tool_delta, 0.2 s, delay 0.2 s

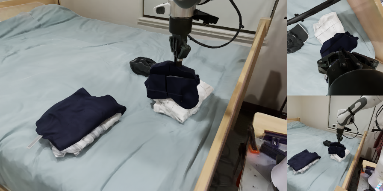R 126 330 706, 3 100 0, 27 0 -96, 10. Camera 534, 0 56 83, 100 0 0

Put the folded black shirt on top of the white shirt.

R545459533500497499490
